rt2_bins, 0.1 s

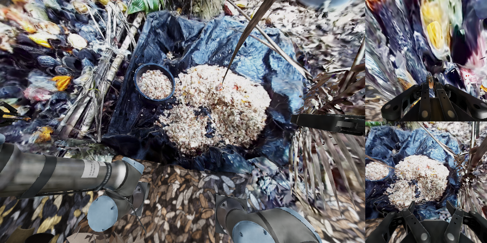R 370 -340 534, 50 1 -87, -2 -100 -3, 88. L 328 841 370, 21 0 -98, 98 -7 21, 13. Camera 228 -40 803, 36 11 -93, 13 -99 -7

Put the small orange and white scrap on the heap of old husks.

0 128 128 128 128 128 128 0 128 128 128 128 128 128 255
